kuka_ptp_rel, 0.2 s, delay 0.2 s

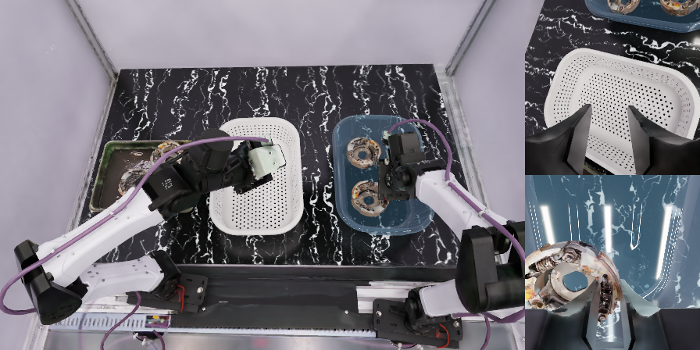R joints 15 85 51 -31 3 8, 295 -227 73, 42 6 -91, 12 -99 -1, 21. L joints -44 58 56 -28 4 27, 239 86 263, 58 -64 -49, -81 -45 -37, 40. Camera -161 -2 973, 47 10 -88, 13 -99 -4

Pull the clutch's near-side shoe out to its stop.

R: PTP_REL {A1 1.84, A2 0.08, A3 6.31, A4 -5.16, A5 -1.10, A6 -1.94}
R: GRIP(0.0)
L: GRIP(40.9)
